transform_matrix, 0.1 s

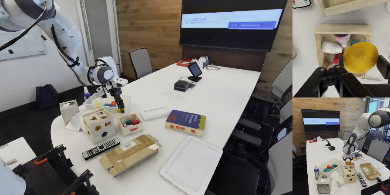R 622 166 136, 10 -14 -99, 43 90 -8, 58. Camera 79 -489 643, 69 57 -45, 63 -78 -2
matrix: -0.896 0.434 0.096 0.622 0.419 0.897 -0.139 0.166 -0.146 -0.085 -0.986 0.136; gripper: 0.058

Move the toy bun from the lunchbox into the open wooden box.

matrix: -0.905 0.406 0.127 0.640 0.393 0.912 -0.119 0.154 -0.164 -0.058 -0.985 0.121; gripper: 0.018
